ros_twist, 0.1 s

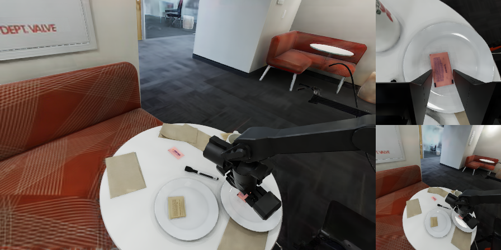R 335 -75 46, -12 -40 -91, -96 27 1, 32. Camera 295 318 522, 48 -64 -60, -74 -66 11

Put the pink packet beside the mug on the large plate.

twist: {linear: {x: 0.015, y: -0.008, z: -0.033}, angular: {x: 0.00, y: 0.02, z: 0.05}}
gripper: {position: 0.029}
